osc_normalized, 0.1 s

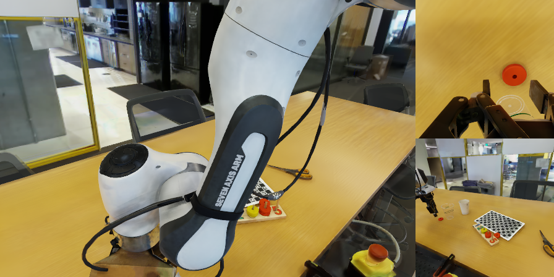R 460 220 65, 13 -17 -98, 77 64 0, 52. Camera 105 450 593, 60 -68 -42, -74 -68 4

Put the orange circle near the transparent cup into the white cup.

[0.004, -0.006, -0.025, -0.001, 0.000, 0.005, -0.18]
